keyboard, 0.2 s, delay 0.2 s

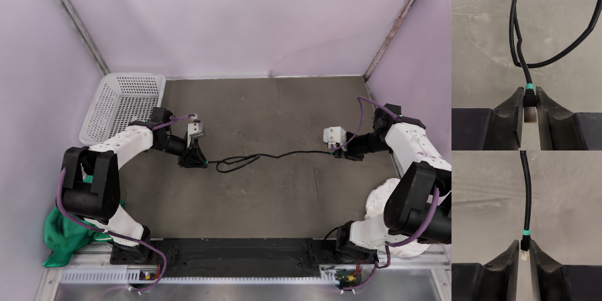R 343 746 406, -53 80 27, 11 -25 96, 12. L -97 748 381, 88 48 -5, 10 -29 -95, 13. Camera 855, -3 87 49, 100 3 0

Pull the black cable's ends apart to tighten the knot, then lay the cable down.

R> d5 x12 L> a4 s1 x13
